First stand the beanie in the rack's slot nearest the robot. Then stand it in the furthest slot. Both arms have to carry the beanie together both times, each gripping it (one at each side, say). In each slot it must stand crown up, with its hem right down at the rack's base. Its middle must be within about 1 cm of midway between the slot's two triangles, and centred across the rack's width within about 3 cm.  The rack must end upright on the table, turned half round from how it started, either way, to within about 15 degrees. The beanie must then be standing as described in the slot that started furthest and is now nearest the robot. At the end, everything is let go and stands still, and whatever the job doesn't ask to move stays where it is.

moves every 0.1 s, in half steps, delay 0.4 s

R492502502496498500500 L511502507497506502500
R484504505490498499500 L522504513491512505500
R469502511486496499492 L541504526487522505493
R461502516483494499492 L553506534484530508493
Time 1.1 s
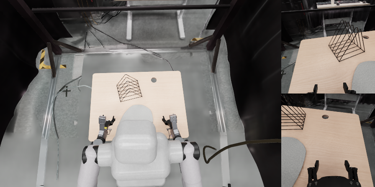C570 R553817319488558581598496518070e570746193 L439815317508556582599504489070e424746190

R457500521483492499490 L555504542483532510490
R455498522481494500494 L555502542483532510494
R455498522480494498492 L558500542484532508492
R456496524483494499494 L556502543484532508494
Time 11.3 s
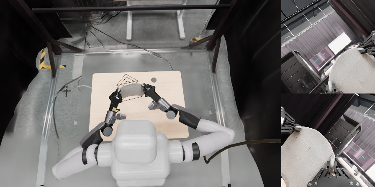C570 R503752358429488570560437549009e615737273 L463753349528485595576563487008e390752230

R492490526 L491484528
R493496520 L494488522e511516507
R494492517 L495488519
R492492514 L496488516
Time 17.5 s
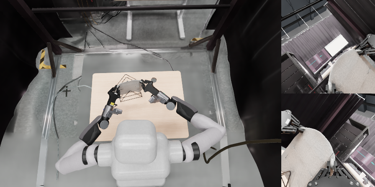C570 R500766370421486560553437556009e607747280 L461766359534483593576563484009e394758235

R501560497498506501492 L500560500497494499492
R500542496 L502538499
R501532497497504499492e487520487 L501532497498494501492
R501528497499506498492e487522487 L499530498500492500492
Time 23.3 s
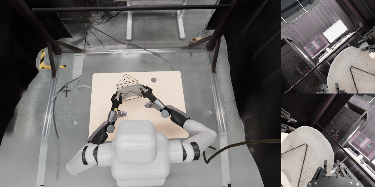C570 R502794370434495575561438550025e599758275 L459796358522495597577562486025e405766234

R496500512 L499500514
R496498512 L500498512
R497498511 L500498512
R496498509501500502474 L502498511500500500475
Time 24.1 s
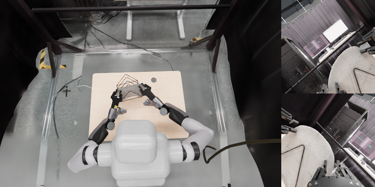C570 R499794374434495575561438550015e596760277 L459796363522495598577563486015e406768237

R499500505500500500492 L500498504500500500492
L500498504
hold
hold
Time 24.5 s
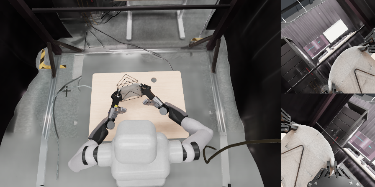C570 R499794375434495575560438550009e595760278 L459796364522495598577562486008e407768238

hold
hold
hold
hold
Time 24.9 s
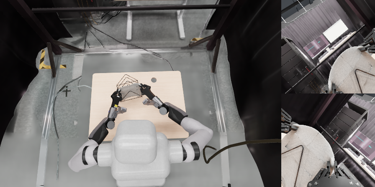C570 R499794375434495575560438550009e595760278 L459796365522495598577562486009e407768238

hold
R501498497 L501498497
R502496496503500501492 L500498496503502501492
R505494492507500503492 L499496491505502501492
R506496487507498503492 L500496488507502503492
R506498487505498501492 L502496485508502502492
R509496488508500502492 L502498485508502502492
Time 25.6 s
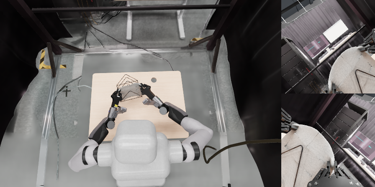C570 R499794376434494575561437549009e595760278 L459795365522494597577562486009e407768238

R508498490505500501492 L502502487505502504492
R505504492503500501492 L504502491
R502502496 L503502493
R501504497 L503502493
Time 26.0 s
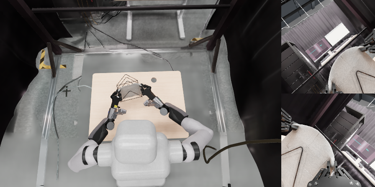C570 R500791374433488573562436546009e595760277 L459793363523488597576564490009e406768238

L502502496
L502502496
L502502496
L502502496
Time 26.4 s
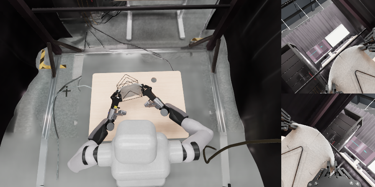C570 R501792373433487573562435545009e595760277 L459793362524487596576564490009e406768237

hold
hold
hold
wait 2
R500504500 L500504500
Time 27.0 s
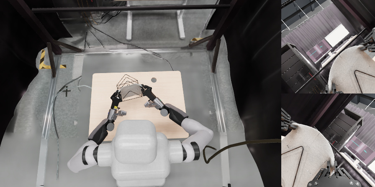C570 R501792373433487573562435545009e595761277 L459793361524488596575565490009e406768237

R502506499 L500508500
R502510499 L500512500
R500512500 L501510502
R500510500 L501508502
R500508500 L501504502
R502504499 L502502499503500498492
R502502496
R503500493504500500492 L504500495503500501492
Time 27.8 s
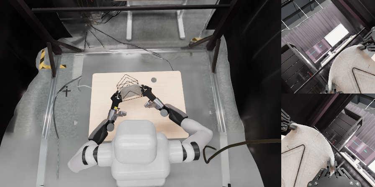C570 R501794372433487573562435545009e595761277 L459796361524488596575565489009e406768237

R503500489505500501492 L504498491505500501492
R504502488505500501492 L504502488505500501492
R503504486505500501492 L504504488505500501492
R504504491 L504502491
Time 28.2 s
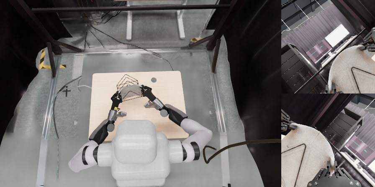C570 R501794372433486573562435544009e594762277 L459796361524486596575565491009e407768237

R502502492501500502492 L503502493502500499492
R503500493503500501492 L503502493504498500492
R501500495 L503502493
R502502496 L502502496
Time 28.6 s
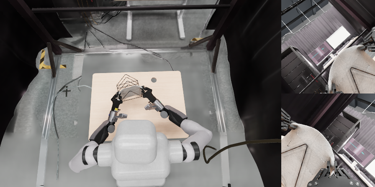C570 R501794369434483573562434541009e594762276 L460796358524483596574566494009e408769237

hold
hold
hold
hold
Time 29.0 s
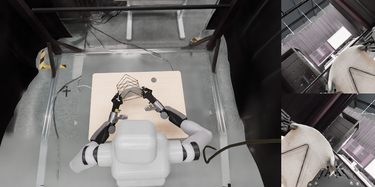C570 R502794368434482573563433541009e594762275 L460796357523481595574567495009e409769237

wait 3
L500500500
R501500497501500502492 L502500499
L501500497
R502502499 L501500497
R502502499500502500514 L501500497500502500514
R503500498500502500505 L501500497500502500505
R505500492 L498502492
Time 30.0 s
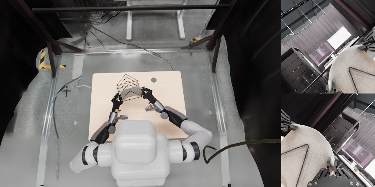C570 R502794368434481572563434540009e594762275 L460796357523481595575566495009e409769237

R508502490 L497504488
R513502487 L496504481
R514500485 L495502480
R512498486 L496500481
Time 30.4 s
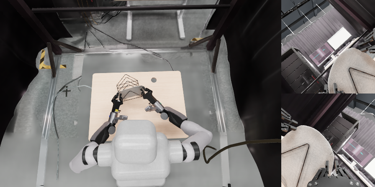C570 R502794367434481573563434540014e595762274 L460796356524480595575566495014e408769236

R511492484 L496494481
R515484482 L494486478
R512488488 L493490485
R505496497 L497498495
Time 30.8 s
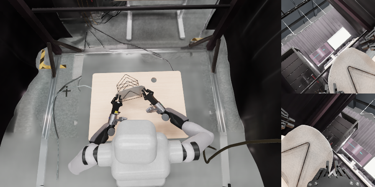C570 R505795365434481573563434540014e597761273 L460796353524481595575566495013e407768234

hold
hold
R493502516492500498506 L498502520490498499506
R484504531484502496506 L498504536482498497506
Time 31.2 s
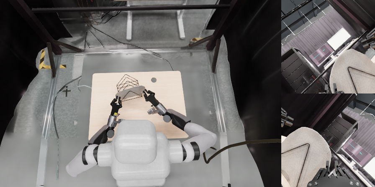C570 R506793362434481573563434540014e599759272 L459794350524481595575566495013e405766232

R476496538484502496510 L500496542481498495511
R476494533485500498507 L499496540484498496508
R483494522490500499505 L500494528491500496505
R491492520 L499494522
R491496520 L499498522
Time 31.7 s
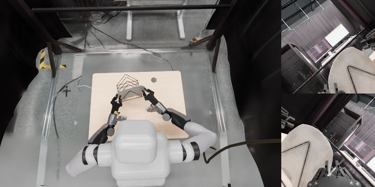C570 R505795366434489575562436545020e599759273 L459796354523489597576564489019e405766233

R496496516 L496498516
R495498515 L498500515
R495500515 L498502515
R496498512 L498500513
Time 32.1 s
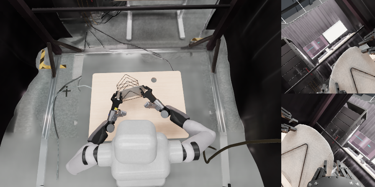C570 R501795370434495575561438549025e598759275 L459795359523495597577562485025e405766234

R497498511 L499498510
R497498511 L500500512
R497498511502500499474 L498500513500500500475
R497496511502500499474 L497500511500500500475
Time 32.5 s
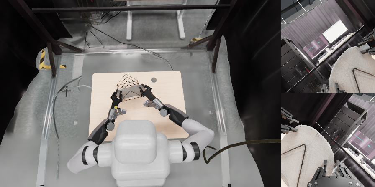C570 R500795373434495575561438549025e596760276 L459795362522495597577562485025e406767236

R498498508500500500485 L498498508500500500485
R500498507500500500492 L499498505500500500492
R500498507500500500492 L499498505500498500492
R500498507501500502492 L499500505500498500492
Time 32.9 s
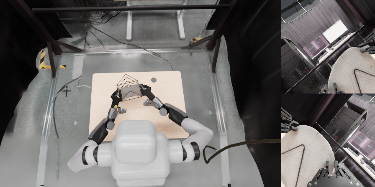C570 R499795374434495575561438549009e595760277 L459796364523495597577562485009e406768237

R500498504 L499498505
R500498504
R502496503
R502496503
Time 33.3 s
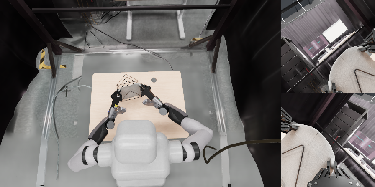C570 R499795375434495575561438550009e595760278 L459796364522495597577562485009e406768238

hold
hold
hold
hold
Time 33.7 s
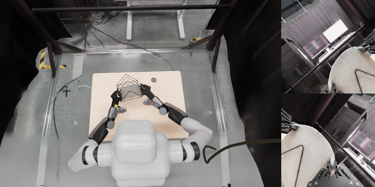C570 R499795375434495575561438549009e595760278 L459796365522495597577562486009e406768238

R501490497 L500490496
R501478495502500499492 L502478492503502501492
R502452487504500500492 L503452486
R503434482505500501492 L504434484505502501492
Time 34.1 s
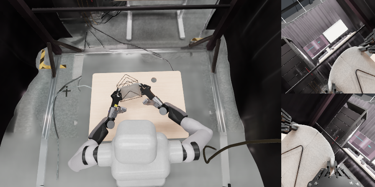C570 R499794375434494575561438549009e595760278 L459795365522495597577562486009e406768238

R504412484507498503492 L502410485508502502492
R503400486507498503492 L501400486508502502492
R502388492507498500492 L499388491507502500492
R500384496507498500492 L500386493507502500492
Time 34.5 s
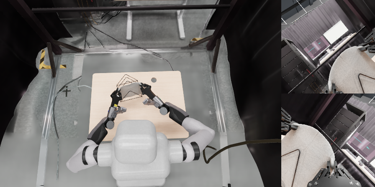C570 R500786374434492575561437547009e599757277 L459787363523493597577563487009e403766236

R501388497505498501492e522478489 L500392496505502501492
R501398497e517484490 L501400497
R501420502 L498418501e493494497
R496438505 L499434505e500500500
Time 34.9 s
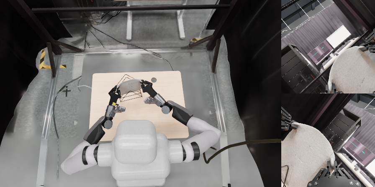C570 R501766372434489574562436545009e605752276 L459766362523489597576564489009e398761234

R493462523 L493464523
R488480538 L490480538
R486494558 L484492559
R483496569 L481494570
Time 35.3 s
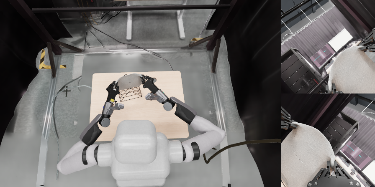C570 R501749373433488574562435545009e607749276 L459750362524489596576565489009e395759236

R488496549 L488494549
R486494543 L490494541
R486498543 L491500543
R488498542e467516522 L491500543
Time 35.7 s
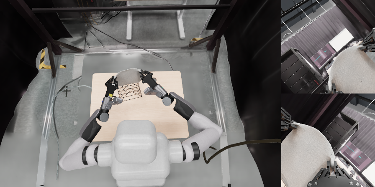C570 R498747383433488573561435545009e604750281 L456748373524489596576564489009e396761241

R489500532e474514515 L493498532
R492500526 L497498525
R492502521 L498500520
R494500517 L499502517
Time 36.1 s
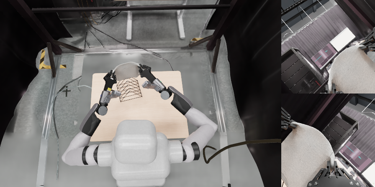C570 R496747392433488573561435545009e598752286 L454748381524488596576565489009e398763247

R495500515 L499502514
R494500513 L501500513
R496502512 L500500512
R495502510 L500502512
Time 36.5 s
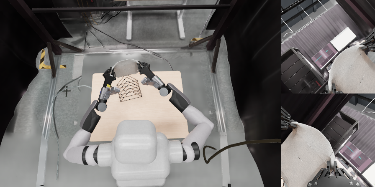C570 R495746396433487574562435545009e595753289 L452747386524488596576565489009e399764251

R495502510 L500502512
R495502508 L501502506
hold
L503502498
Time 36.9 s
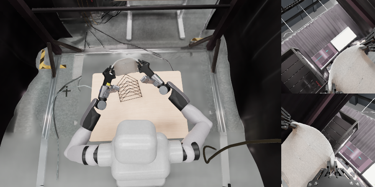C570 R494746399433487574562435545009e593753291 L452747388524488596576565489009e400764253

L503502498
L503502498
hold
hold
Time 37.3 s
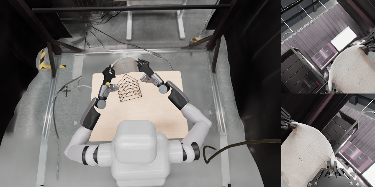C570 R494746400433487574562435545009e592753291 L452747389524488596576565490009e400764254

hold
hold
hold
hold
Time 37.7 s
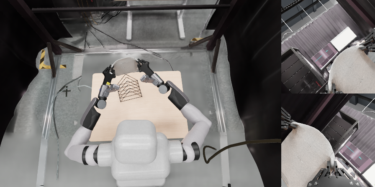C570 R494747400433487573562435545009e592753291 L452748389524488596576565489009e400764254

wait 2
R501500497
hold
R501500495 L501500495
R502500492 L502500492
R503508493 L501508495
R503514493 L500514496
R502530496 L499528498
R502540499 L500540500
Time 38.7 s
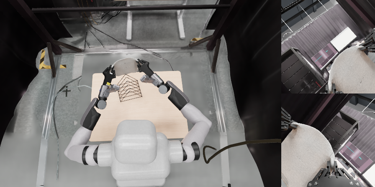C570 R494746399433487573561435545009e592754291 L453747388524488596576564489009e400764253

R500532500 L498530501
R500526500 L500526500
R500524500 L498524501
R502528499 L501530502
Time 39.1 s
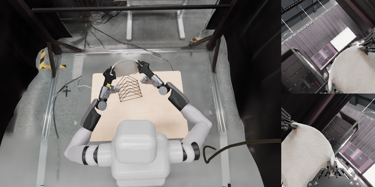C570 R494751398433487573562435545009e592754290 L452752388524487596576565489009e400765252

R500524500 L499524503
R500516500 L500514500
R500512500 L500510500
R502512499 L500512500
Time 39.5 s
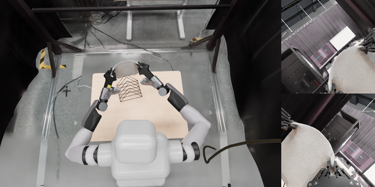C570 R494755398433487573562435545009e591755290 L452757388524488596576565489009e401765252

R502516499 L500516500
R499516498 L498516501
R499514498 L500514500
R500510500 L500508500
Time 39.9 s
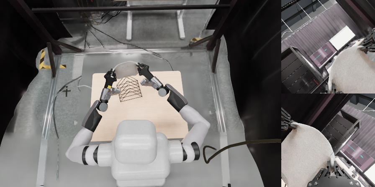C570 R494758399433487573562435545009e591756290 L453759388524488596576564489009e402766252

R500506500 L501504502
hold
hold
hold
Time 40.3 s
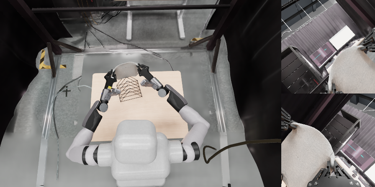C570 R494760398433488573562435545009e590757289 L452761387524488596576564489009e402766252

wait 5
R502506499 L500506500503500501492
R502512499503500501492 L500512500
R500528500 L499526498
R498538501 L499534498
R497550499 L497550499
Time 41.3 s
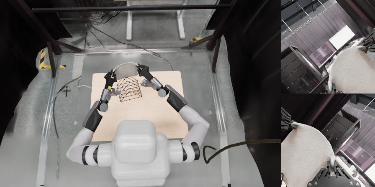C570 R494760398433487573562435545009e590757289 L453761388524487596575565490009e403766252

R497556499 L497560499
R498568501 L496568498
R500570500 L496570498
R500572500497498499492 L497570499
